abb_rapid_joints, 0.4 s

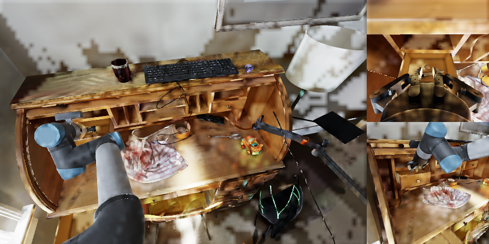R joints -163 -54 76 -154 -102 13, 786 330 424, 68 0 -73, 0 -100 0, 32. Camera 177 -14 1054, 66 -14 -74, -22 -98 -1
MoveAbsJ [-162.9,-54.1,76.4,-154.1,-101.5,12.8], vmax, fine, tool0;
g_MoveTo 31.7;

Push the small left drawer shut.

MoveAbsJ [-162.3,-56.7,78.8,-154.1,-101.9,13.2], vmax, fine, tool0;
